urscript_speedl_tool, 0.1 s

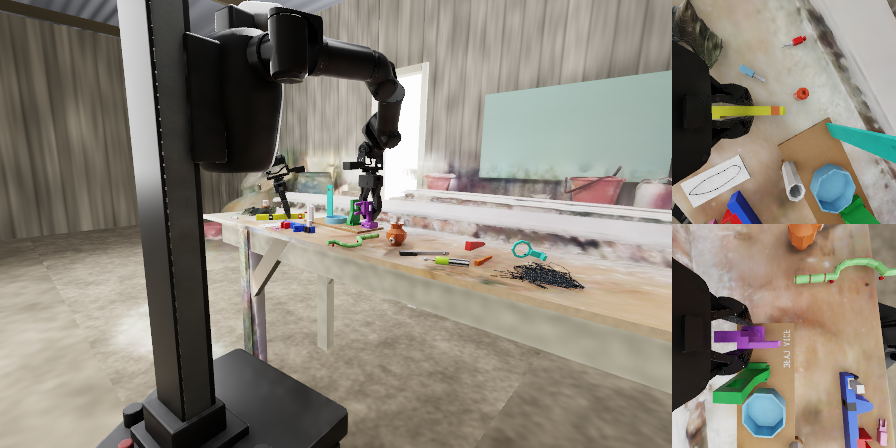R 129 209 1286, -2 100 -1, -65 0 76, 42. L -215 243 1528, 25 97 6, 23 0 -97, 18. Camera 258, 0 18 98, 100 0 0

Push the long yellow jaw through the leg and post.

speedl(in_tool([0.000, 0.000, 0.000, 0.00, 0.00, 0.00]), a=5) # right
rq_move(140) # right
speedl(in_tool([0.013, 0.000, -0.079, 0.00, 0.00, 0.00]), a=5) # left
rq_move(245) # left
